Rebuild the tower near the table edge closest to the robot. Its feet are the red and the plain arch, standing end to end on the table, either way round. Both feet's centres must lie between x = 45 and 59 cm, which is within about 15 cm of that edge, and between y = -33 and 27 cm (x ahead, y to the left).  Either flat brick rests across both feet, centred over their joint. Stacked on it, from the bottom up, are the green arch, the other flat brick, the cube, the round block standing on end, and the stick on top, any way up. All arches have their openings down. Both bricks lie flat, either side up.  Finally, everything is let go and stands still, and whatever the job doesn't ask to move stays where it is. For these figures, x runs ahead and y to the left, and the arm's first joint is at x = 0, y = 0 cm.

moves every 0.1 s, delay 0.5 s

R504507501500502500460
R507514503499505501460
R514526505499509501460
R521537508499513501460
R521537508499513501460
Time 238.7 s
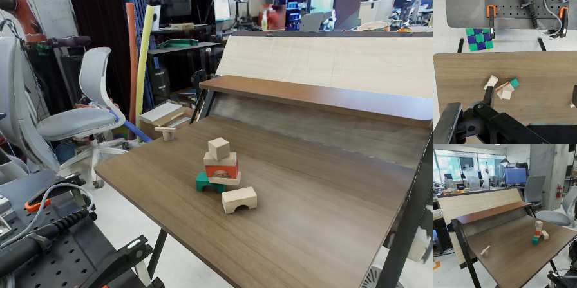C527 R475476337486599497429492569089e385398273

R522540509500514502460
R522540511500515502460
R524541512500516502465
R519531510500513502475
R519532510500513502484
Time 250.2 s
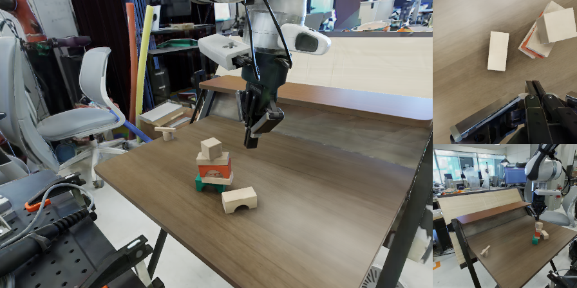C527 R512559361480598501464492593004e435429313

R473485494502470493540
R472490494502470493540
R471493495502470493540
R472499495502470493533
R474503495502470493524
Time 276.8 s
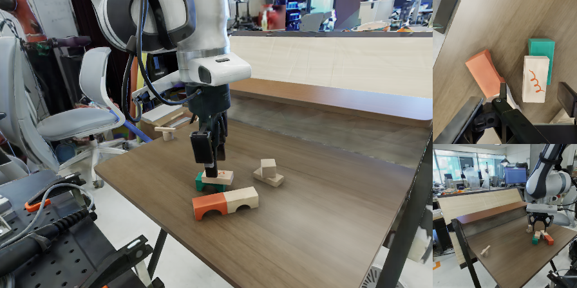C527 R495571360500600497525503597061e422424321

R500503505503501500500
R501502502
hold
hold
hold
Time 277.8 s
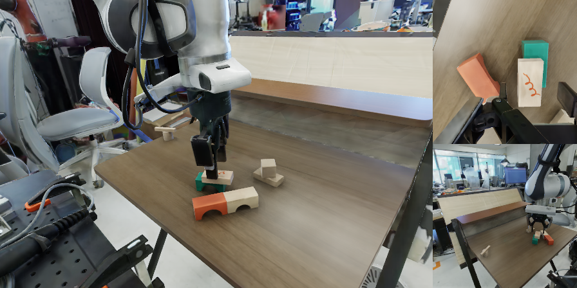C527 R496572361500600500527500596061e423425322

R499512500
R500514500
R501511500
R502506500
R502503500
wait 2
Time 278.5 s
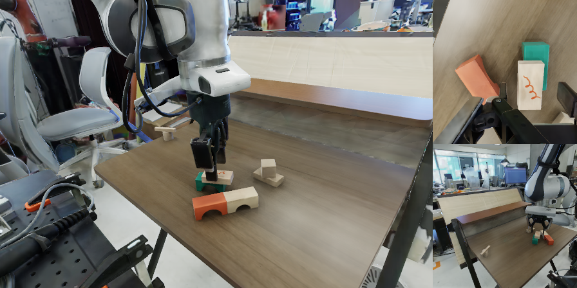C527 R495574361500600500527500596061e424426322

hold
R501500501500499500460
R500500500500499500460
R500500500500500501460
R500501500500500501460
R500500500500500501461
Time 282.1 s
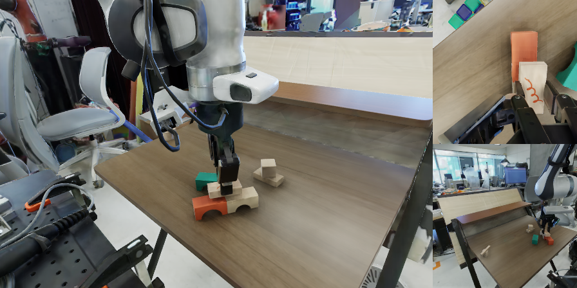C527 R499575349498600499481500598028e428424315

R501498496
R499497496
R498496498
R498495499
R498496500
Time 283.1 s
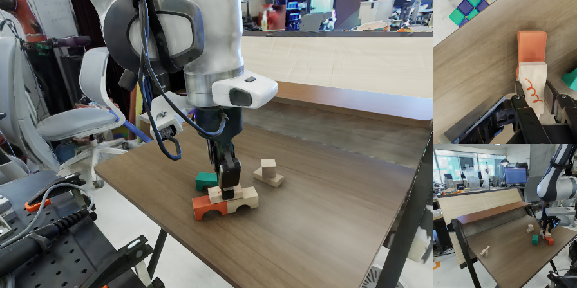C527 R499576347500600500479500598028e429424314

hold
R502503501
R503506501499499501490
R503507501
R503508501
R503508501
R503508501
R503507502500500500533
R504506502500500500533
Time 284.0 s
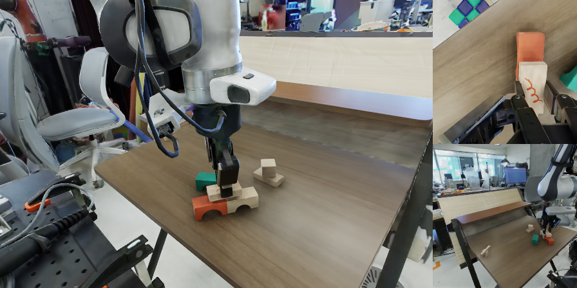C527 R499575347500600500478500598028e429423314

R504506502500500500533
R505504502500500500525
R504503502500500500516
R503502502500500500507
hold
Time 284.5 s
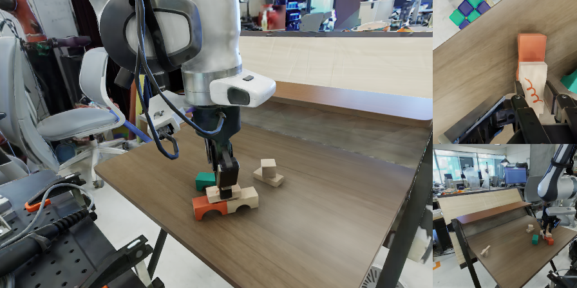C527 R498575347500600500478500598032e429424314

hold
hold
R498499500
R498499500
R498499500
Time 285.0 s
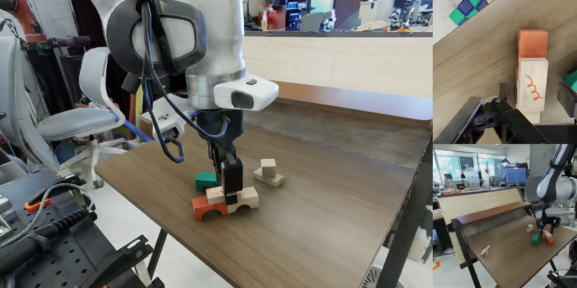C527 R500577348500600500478500597062e430425314

R498499500
R498490499500502500500
R498482499500504500500
R498464501500510500500
R496449501500516501500
R490447508499518501500
R485451514499518501500
R478475522499518501495
R474498526498519501495
R476511521498517501500
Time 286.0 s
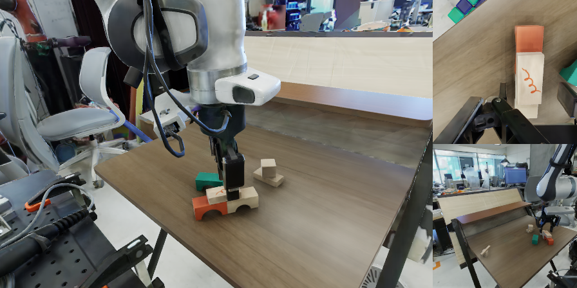C527 R501573348500600500481500598062e429424314

R480521517498516501500
R487525514498514500500
R492525513499514499500
R497522514500512499500
R499519514500511498500
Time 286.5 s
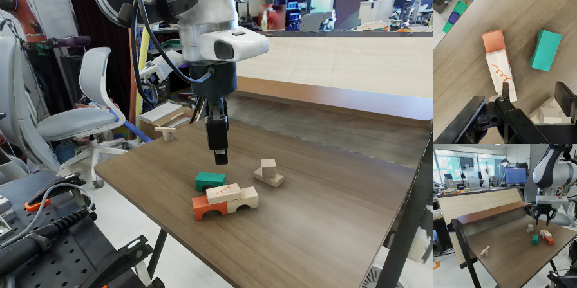C527 R497562357500600502502498600056e422418313

R501514512500509498500
R502512510501508498500
R502511508501506498500
R502511507501506499500
R502512506501506499500
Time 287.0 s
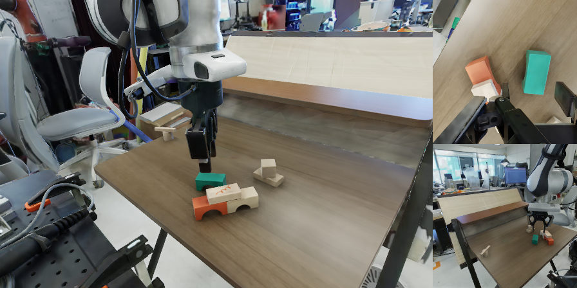C527 R491569362498600499515501599056e422422319

R501512507501506499500
R501511507501505498500
R502508506501504498500
R502505506501504498500
R502503505501504499500
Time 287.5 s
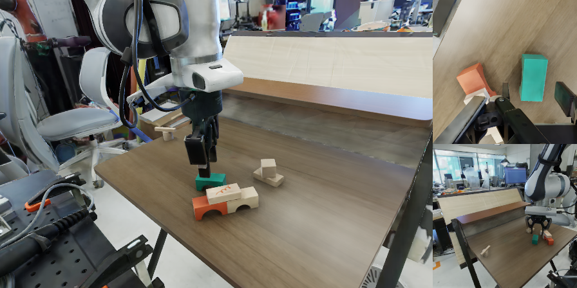C527 R491573363498600499520501598056e423424321

R502502505501503499500
R501502505501503499500
R501502504
R500502503
hold
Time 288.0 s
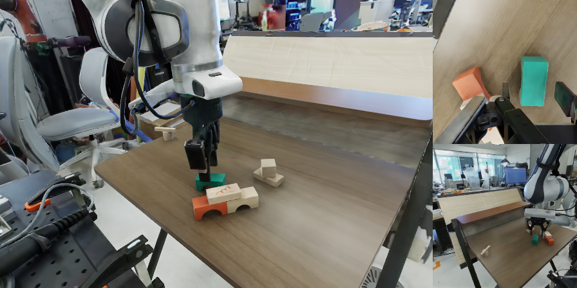C527 R491576364499600499522501597056e423426323

hold
R501499498
R502499498
R501499498
hold
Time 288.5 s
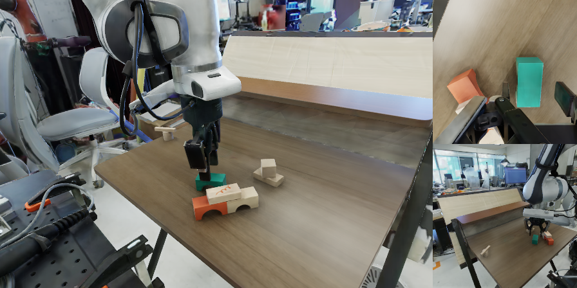C527 R491576365499600500525500597056e423427324

hold
hold
hold
hold
hold
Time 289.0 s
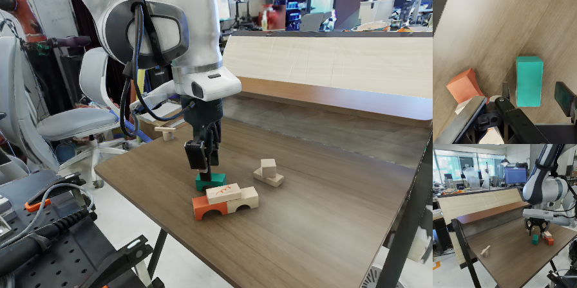C527 R492576365500600500525500597056e423427324

R500504499
R500508499
R500513499
R500516500
R501515501
R501513503
R502509504
R502505505
R501503505
R501502504
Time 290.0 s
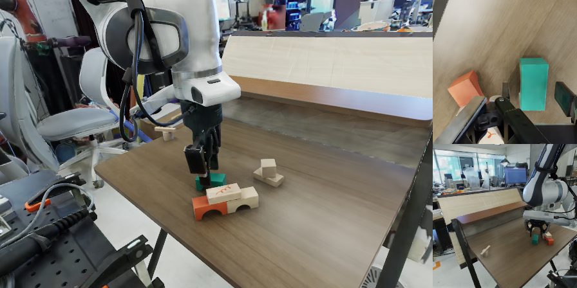C527 R491578364500600499526501597056e424428325

R501502504
R500502504
R501502503501499500460
R501501501501499500460
R501501500501499500460
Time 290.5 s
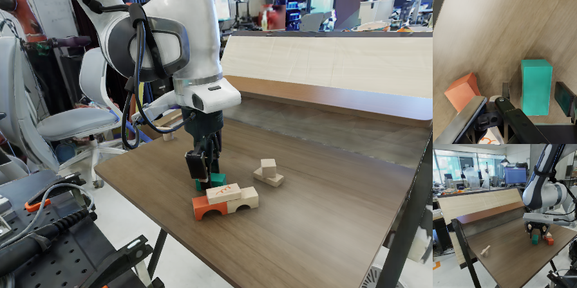C527 R491581364500600499526501597056e425430326

R501500500500500500460
R500500500500500500466
R500500500500500500470
R499500500500500500470
R499500500500500500470
hold
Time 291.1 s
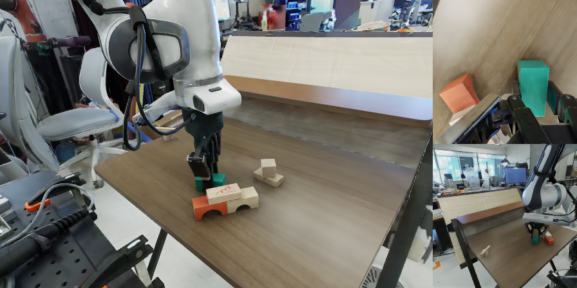C527 R492582365500600500525500597032e425430326

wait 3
R499493500
R499486500500499500490
R499471499500494500490
R499456499500489500490
R500440491499484501490
R499429482498481501490
R501434466497480502490
R502444455497481502490
R503468447497482502490
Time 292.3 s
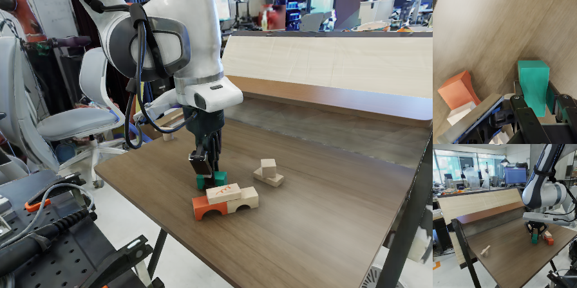C527 R493580366501600501522499597030e425429324

R503488446497483502490
R501500454496487502490
R498509467497488501490
R496513480497490501490
R496515487498491500490
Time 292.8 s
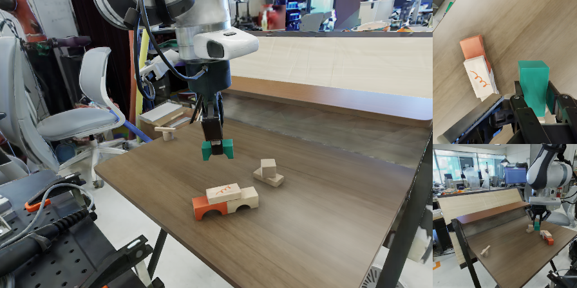C527 R497560362501600503501497600030e421419316

R498516490498492500490
R499514491498493499490
R500512492499495499490
R500510494499496499490
R500509495
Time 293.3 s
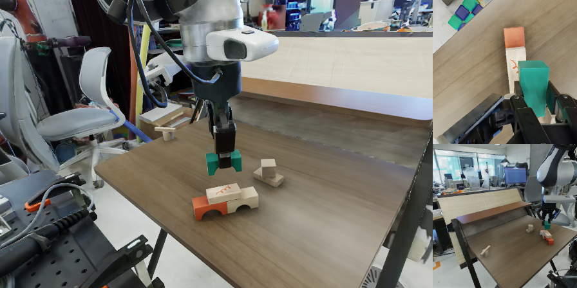C527 R499561350499600501486499599030e422417311

R500509496
R500508496
R500505497
R501502497
R501500498
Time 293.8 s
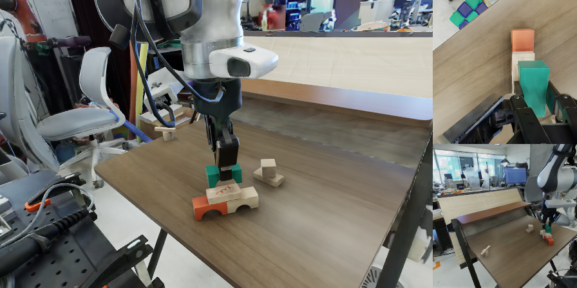C527 R499566348499600501480499598030e425419312

R501499498
R501499498
R501499498
R500499498
R500499498
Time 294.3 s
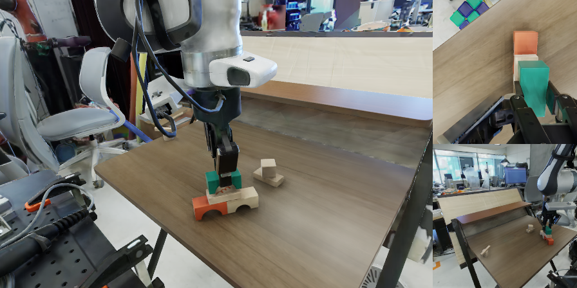C527 R499569348499600500479500598030e426420312

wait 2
R500501499
R500503499499498500490
R500505499
R500506499
R501505499
R501504499
R501503500500500500526
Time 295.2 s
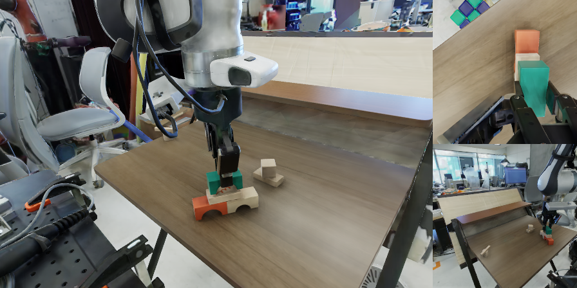C527 R499569348500600500479500598030e426420312

R502503500500500500527
R502502500500500500527
R501502500500500500519
R501502500500500500510
hold
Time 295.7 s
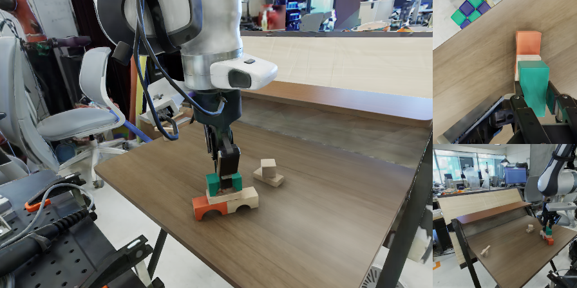C527 R499570347499600500477500597030e426421312

hold
hold
hold
hold
hold
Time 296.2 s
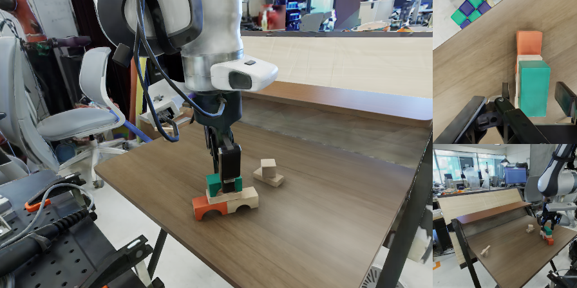C527 R499570347500600500477500597057e427421312

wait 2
R500493500
R500487500
R504484504500496500500
R507481507500492500500
R515485515499486501500
R522490522499482502500
R517494518499486502500
R522503521498485502533
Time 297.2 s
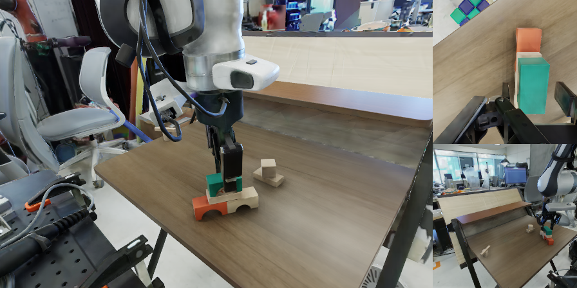C527 R500570348500600500477500597056e427421313

R525510523498482502533
R521510519498485502530
R525513521498484502521
R525513521498484502512
R524511521498484502500
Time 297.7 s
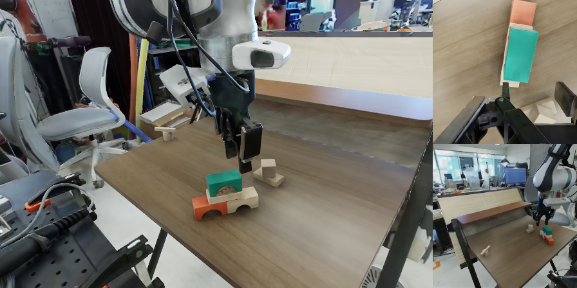C527 R507565355502600502462499592057e428423313

R521511519498486502500
R518511516498488502500
R514510513498490502500
R511508510498491502500
R509507508498493502500
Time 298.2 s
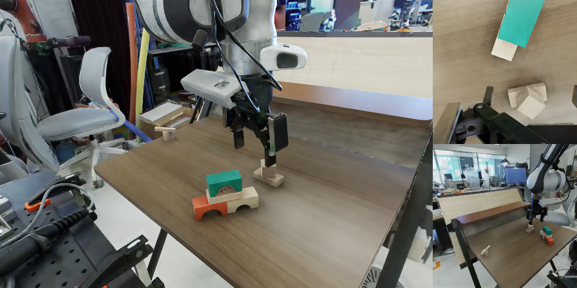C527 R514568362502600502446500584089e434429316

R505504505498495502500
R503504503498496502500
R500506501498497502500
R499507501498497502500
R499508500498497502500
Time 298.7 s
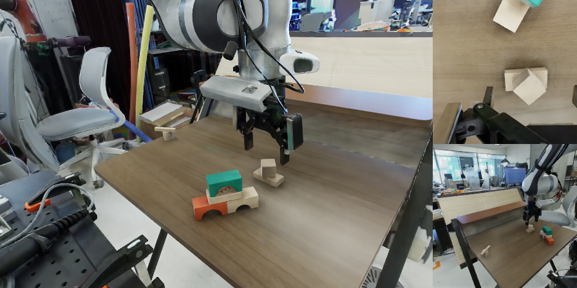C527 R521573368502600502433500574089e439437318

R499505500498497502500
R499502500498498502500
hold
R498498500
R497498500
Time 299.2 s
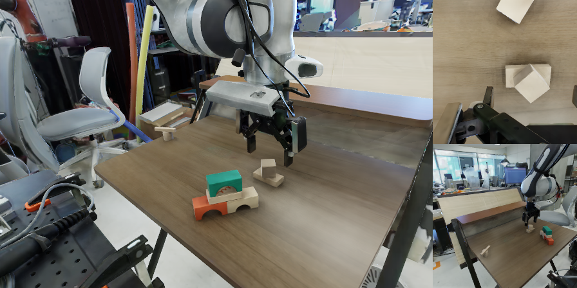C527 R523575369501600502431500572089e440440319

R497498499
R498499499
R499499500
hold
hold
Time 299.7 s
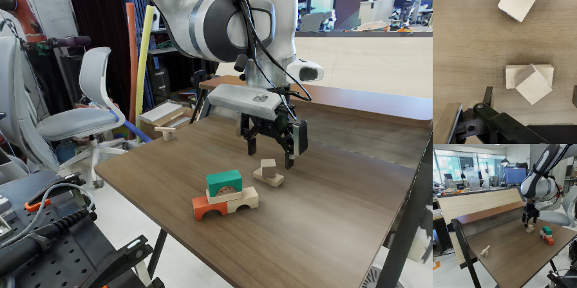C527 R523577369501600501429500571089e441441319

hold
hold
R499508500
R499514500
R499521500
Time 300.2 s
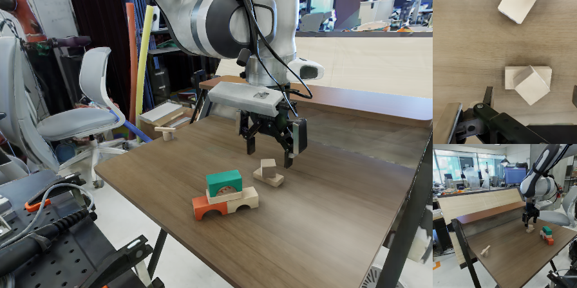C527 R523576369499600500429499570089e441441319

R501525501
R503522502
R505518503501501497500
R506510503502501497500
R506505504502501497500
R505501504502501497500
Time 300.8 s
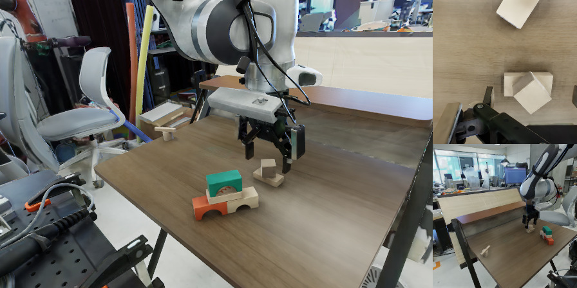C527 R522579369498600499429499570089e442443319

R505500503502502497500
R505500503502502497500
R504500503502502498500
R503500502501501498460
R501501501501501499460
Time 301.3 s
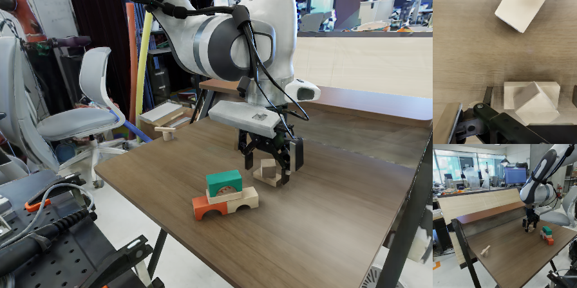C527 R521585368497600498428499570089e443447321

R500501500501501499460
R498501499500501500460
R498500499500500500460
R497500499500500501460
R497500499500500501460
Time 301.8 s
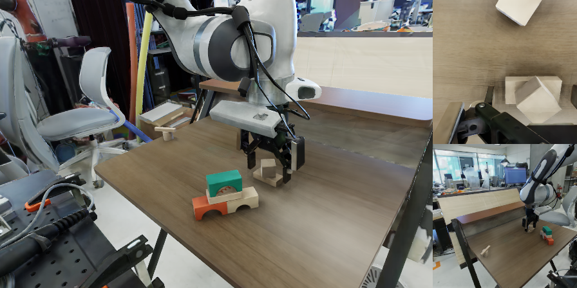C527 R523585369499600499429500570081e443447321

R497500499500500501460
R497500499
R497500499
R497500499
R497500499
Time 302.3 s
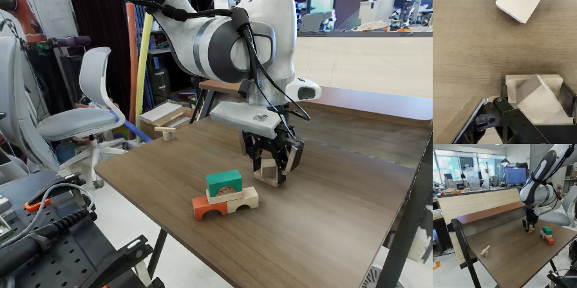C527 R523585369500600500429500571059e443447321

R497492499500498501490
R497484499500497501490
R497471498500489501490
R497458498500481500490
R495449494499475500490
R493444490499472500490
R486447483498471501490
R480451477498470501490
R474460471498470500490
R469466467498470500490
